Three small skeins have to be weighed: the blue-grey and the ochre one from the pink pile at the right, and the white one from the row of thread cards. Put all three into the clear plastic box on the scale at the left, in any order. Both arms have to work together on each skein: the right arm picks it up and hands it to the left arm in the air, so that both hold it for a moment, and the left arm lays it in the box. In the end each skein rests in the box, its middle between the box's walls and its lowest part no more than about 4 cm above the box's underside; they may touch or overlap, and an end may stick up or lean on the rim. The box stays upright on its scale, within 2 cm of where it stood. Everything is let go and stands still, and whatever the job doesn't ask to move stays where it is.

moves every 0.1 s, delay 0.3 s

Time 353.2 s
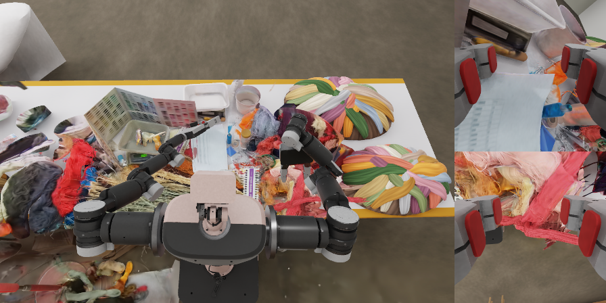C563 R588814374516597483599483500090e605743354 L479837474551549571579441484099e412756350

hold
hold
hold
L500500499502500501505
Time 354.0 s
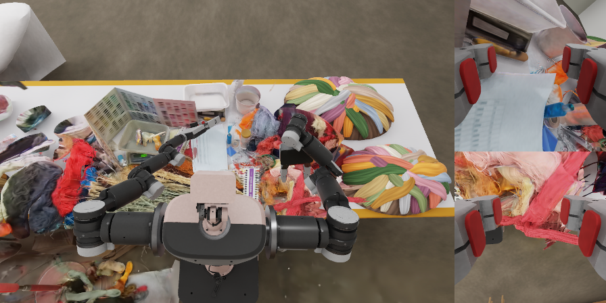C563 R588814374516597483599483500090e605743354 L479837473550548572580442483103e414753351

L501499498504500501500
L500499497503500501500
L500499497503500501500
L500499497503500501500
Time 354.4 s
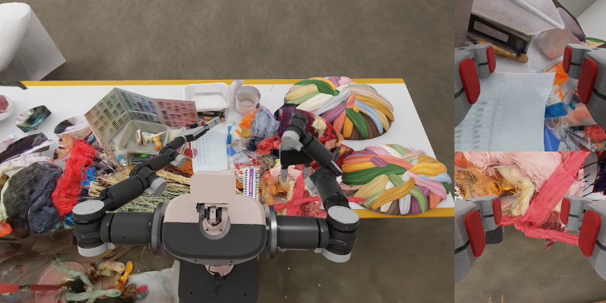C563 R588814374516597483599483500090e605743354 L479837473549546574581444481103e416750352

L501502497
L501503498
L501503498
L501503498
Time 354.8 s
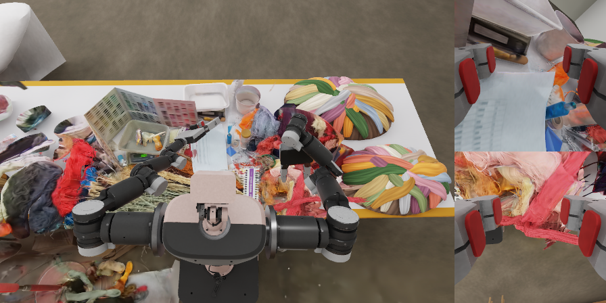C563 R588814374516597483599483500090e605743354 L478836472549543576581445479104e417750351

L501503498
L501503498
L500503499
L500503499
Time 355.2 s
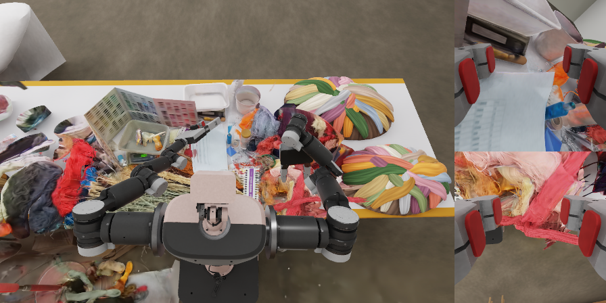C563 R588814374516597483599483500090e605743354 L479837472549543576581445478104e417751351

L500503499
L500503499
L501503499
L500504498
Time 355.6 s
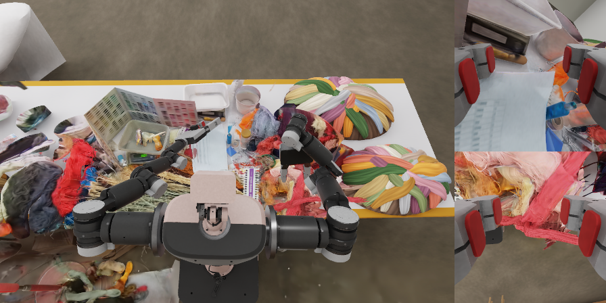C563 R588814374516597483599483500090e605743354 L479837472549543576581445478104e416753350

L500504498
L500504499
L500504499
L500500500
